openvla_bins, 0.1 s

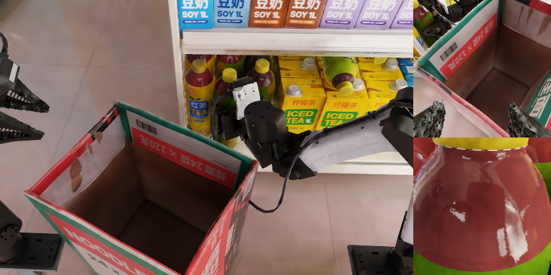R 50 -85 863, -39 -60 70, 92 -33 24, 69. L -253 -26 550, 79 28 54, 11 81 -58, 51. Camera 925, 0 -60 -80

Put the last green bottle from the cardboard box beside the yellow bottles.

128 128 128 128 128 128 74 128 128 128 128 128 128 139
